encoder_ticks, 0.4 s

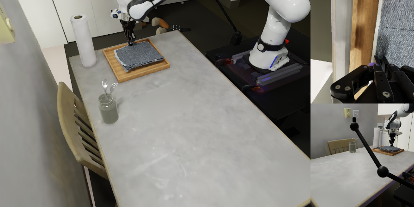R joints -29 57 -10 -68 8 126 -45, 611 -456 59, -1 -4 -100, -8 100 -4, 9. Camera 964 632 803, -28 -60 -75, -90 43 0
1715,2701,1931,1277,2140,3479,1532,9

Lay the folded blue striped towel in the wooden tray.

1688,2737,1946,1342,2153,3441,1499,0
